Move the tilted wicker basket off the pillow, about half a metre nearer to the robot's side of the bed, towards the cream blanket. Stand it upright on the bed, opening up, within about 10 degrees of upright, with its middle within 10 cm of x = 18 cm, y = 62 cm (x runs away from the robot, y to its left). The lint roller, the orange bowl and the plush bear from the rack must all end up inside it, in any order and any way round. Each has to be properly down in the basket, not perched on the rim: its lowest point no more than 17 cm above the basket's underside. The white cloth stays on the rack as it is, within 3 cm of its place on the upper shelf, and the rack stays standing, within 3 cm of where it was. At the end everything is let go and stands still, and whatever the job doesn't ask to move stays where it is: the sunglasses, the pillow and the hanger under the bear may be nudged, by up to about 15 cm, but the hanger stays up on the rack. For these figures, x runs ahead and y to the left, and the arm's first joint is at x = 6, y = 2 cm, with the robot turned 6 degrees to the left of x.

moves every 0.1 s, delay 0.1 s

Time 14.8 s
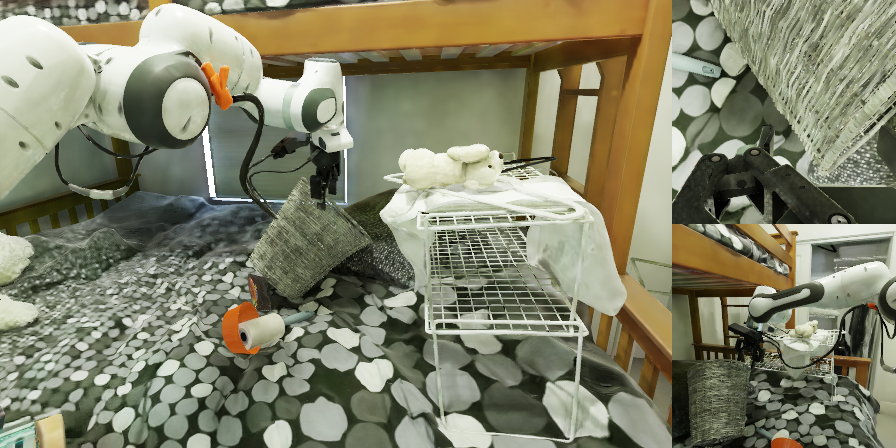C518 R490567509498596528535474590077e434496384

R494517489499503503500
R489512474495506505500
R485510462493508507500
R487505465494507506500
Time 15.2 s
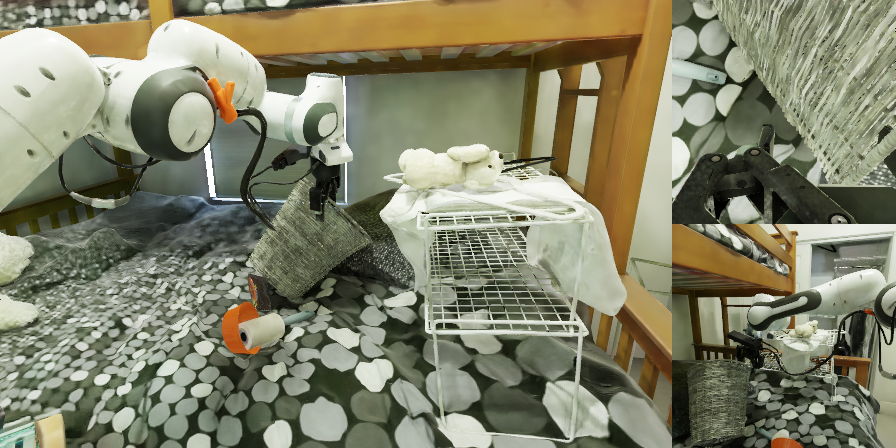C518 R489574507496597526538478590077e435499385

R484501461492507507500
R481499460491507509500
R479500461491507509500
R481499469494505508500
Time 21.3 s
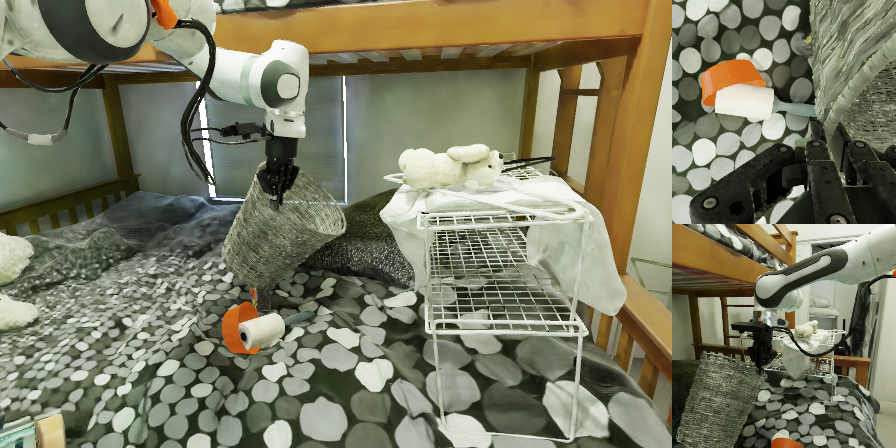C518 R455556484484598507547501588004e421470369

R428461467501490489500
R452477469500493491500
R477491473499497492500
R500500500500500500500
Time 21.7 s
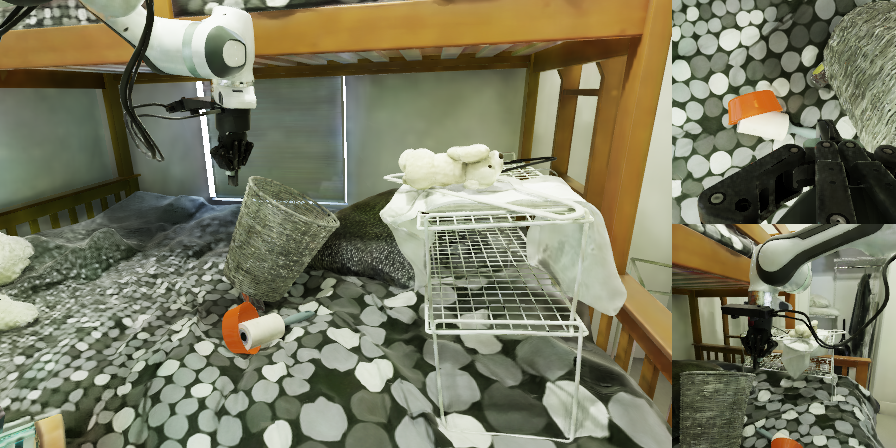C518 R437545480488599508539497592000e411461361

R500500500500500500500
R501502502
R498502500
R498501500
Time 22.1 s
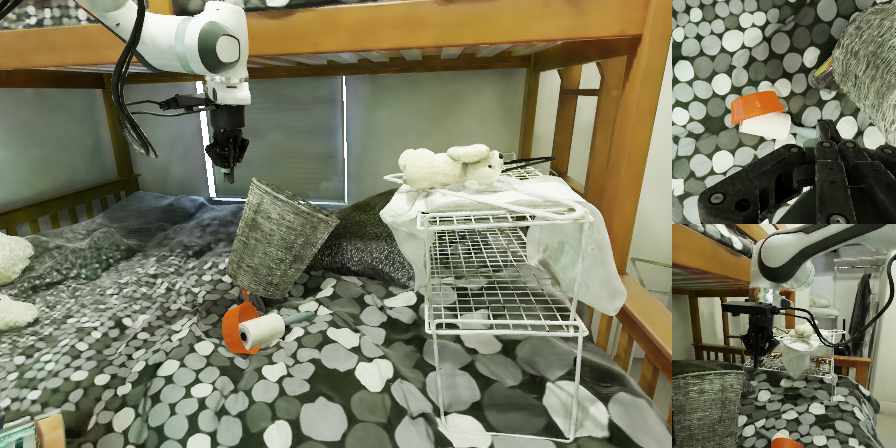C518 R436544480488599509539497592000e410460359

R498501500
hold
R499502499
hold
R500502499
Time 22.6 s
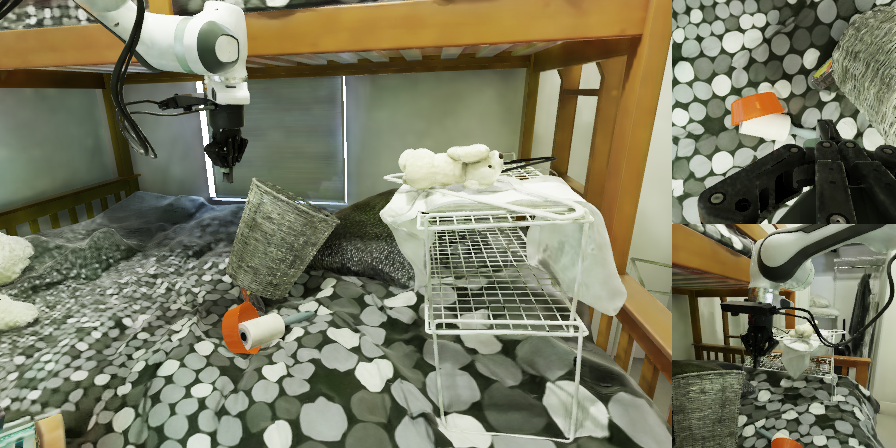C518 R435544480488599509539496592000e410460359

R501502499
R501502499
R501501499
hold
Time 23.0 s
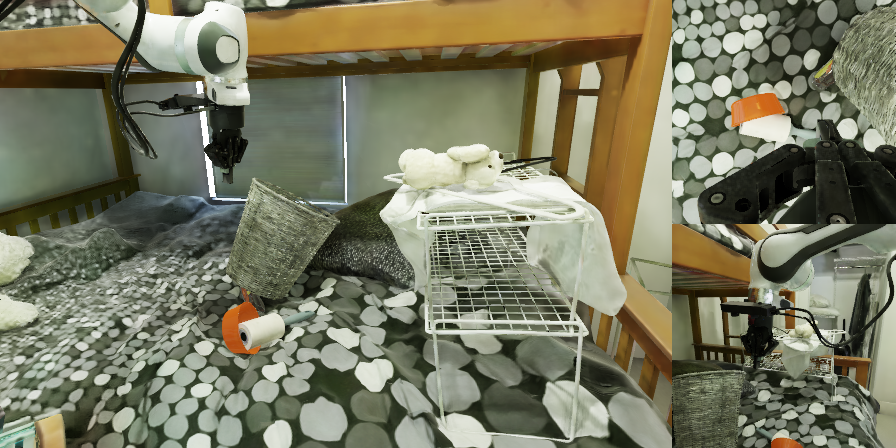C518 R435544480488599509539497592000e410460359

hold
hold
R514504505502494498540
R527508511504488497540
R531509513505487497540
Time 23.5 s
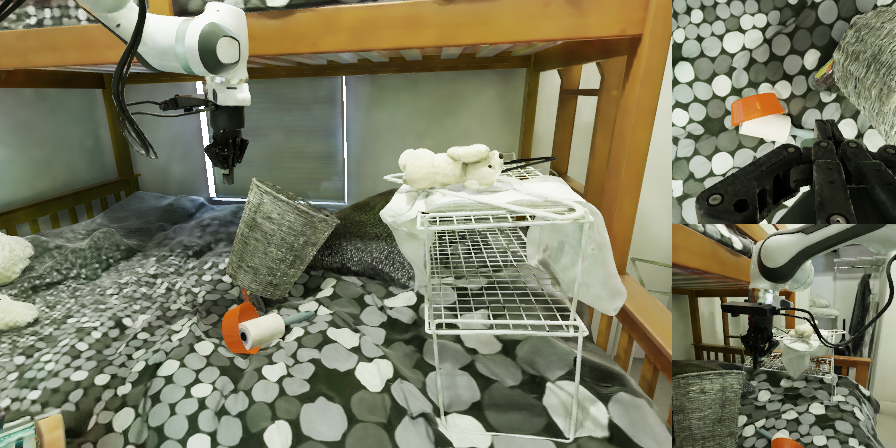C518 R436544480488599509537496593008e411460360

R538511518506484496540
R542512522507482495539
R536510521507483495530
R538511522507482495520
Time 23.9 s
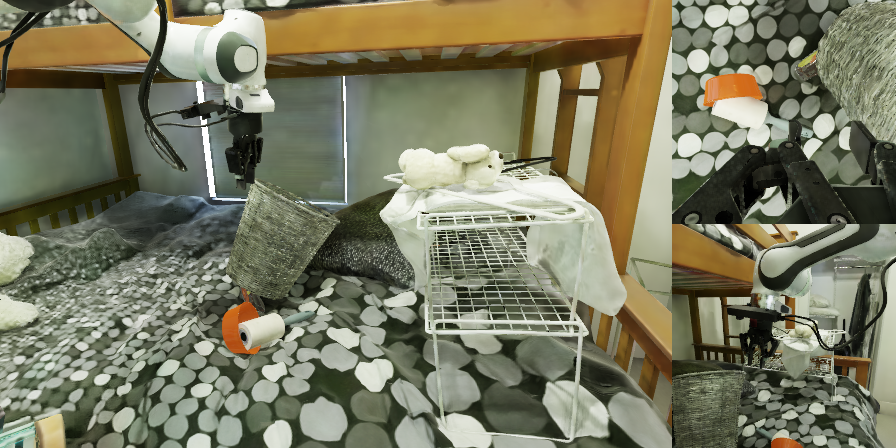C518 R446547484488598513524490597046e415463362

R541511523507481495511
R536509520506483495500
R538511522506483495500
R540513524507482495500
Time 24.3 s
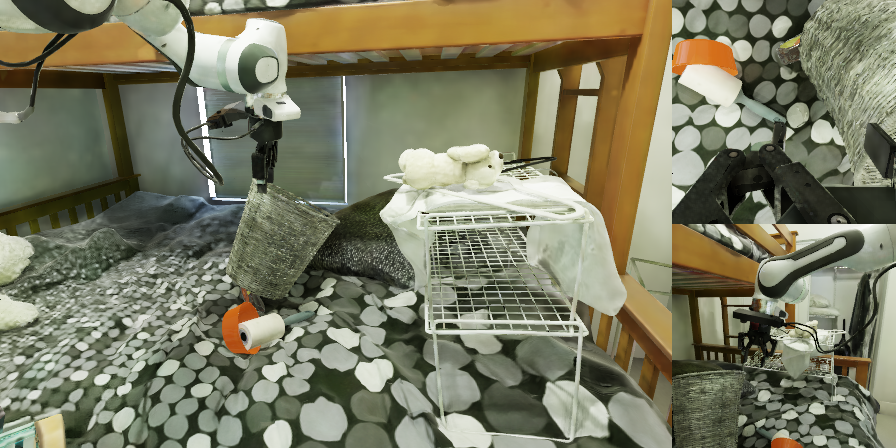C518 R456551488488598518508483598062e420467366

R537513524507483495500
R538517526506483495500
R537519528506484495500
R536520529506484495500
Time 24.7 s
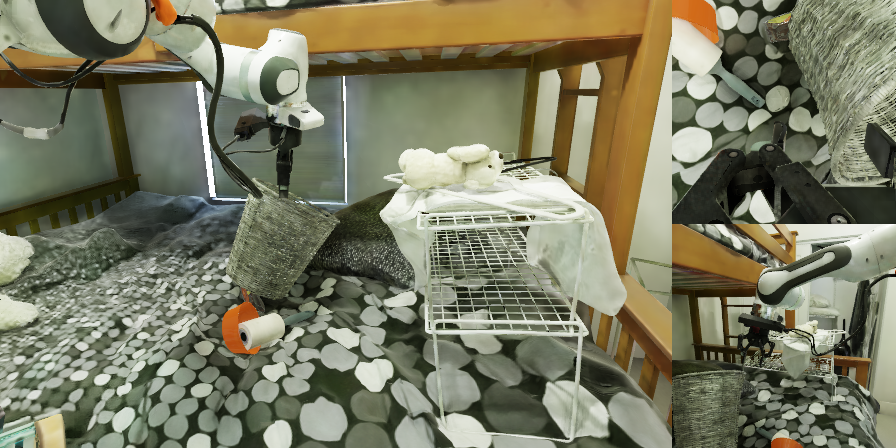C518 R466555494488597522493477597062e425473370

R528516524505488496500
R524515522504490496500
R520513520503492496500
R518512519503492496500
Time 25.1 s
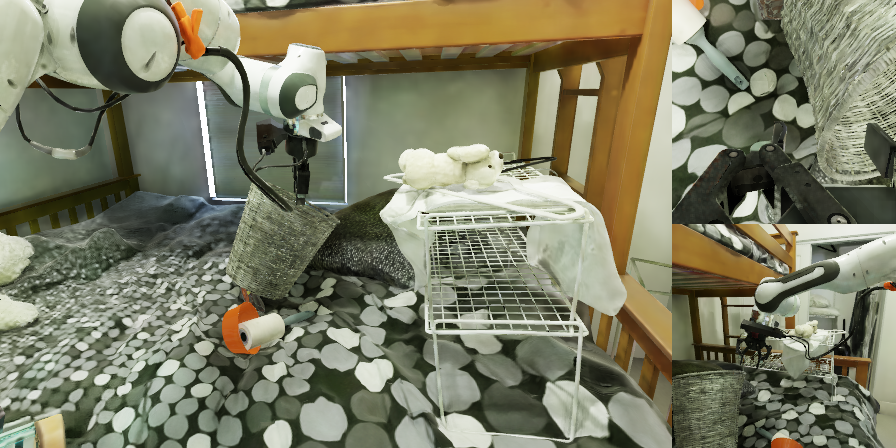C518 R474561499487596525483473595062e430481375

R516511517503493497500
R514510514502494497500
R512508512502494497500
R511506511501495497500
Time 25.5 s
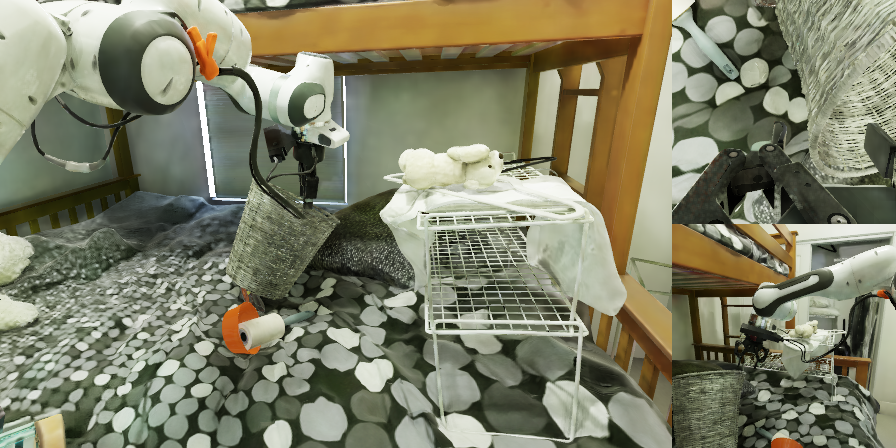C518 R477564503487595527479471593062e433486378

R510506510501495497500
R510506509501495497500
R509506507500495497500
R507504505500495497500
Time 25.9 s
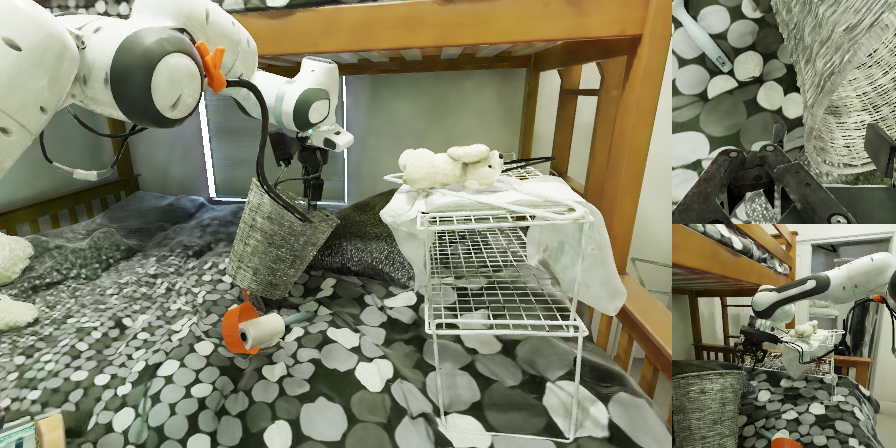C518 R480566505487595528477469592062e434489379

R505502504499496497500
R503501502499496497500
R502500501499497497500
R501500500499497497500
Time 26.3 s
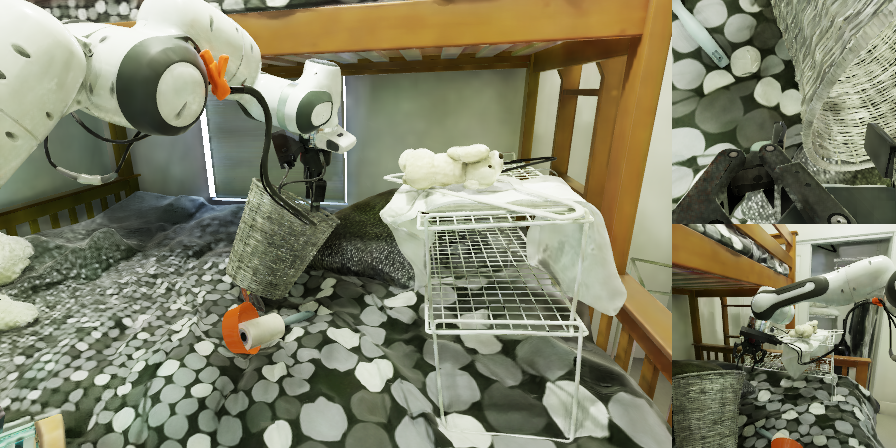C518 R480566506487595529477469592062e434491380

R501500500499497497500
R500501500499497498500
R500501500
hold
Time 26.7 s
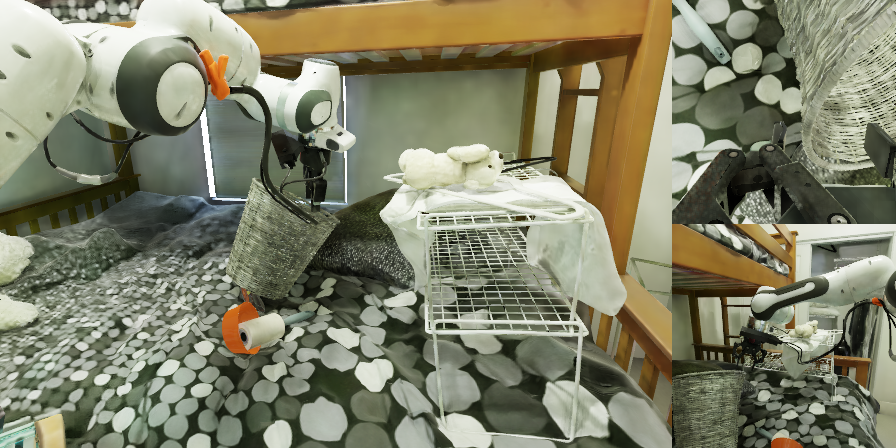C518 R480566506488595528474470592062e434491380

hold
hold
hold
hold
